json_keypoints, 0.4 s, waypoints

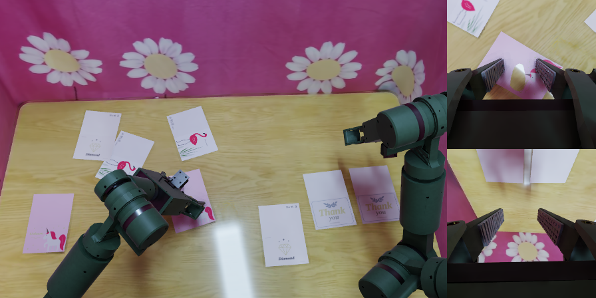R 472 -316 113, 37 1 -93, -3 100 0, 61. L 409 81 16, 27 -30 -92, -74 -68 0, 59. Camera 54 36 929, 46 -4 -89, -10 -100 0
{"right": {"points": [426.7, -317.7, 224.3, 473.0, -356.4, 113.0, 470.4, -275.6, 113.2]}, "left": {"points": [376.1, 116.9, 125.5, 379.3, 54.4, 15.7, 437.7, 108.0, 15.5]}}

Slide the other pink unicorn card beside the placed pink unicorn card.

{"right": {"points": [426.8, -317.7, 224.4, 473.0, -356.2, 113.0, 470.5, -275.8, 113.3]}, "left": {"points": [366.2, 138.2, 124.9, 367.4, 76.9, 14.3, 427.0, 130.0, 14.3]}}
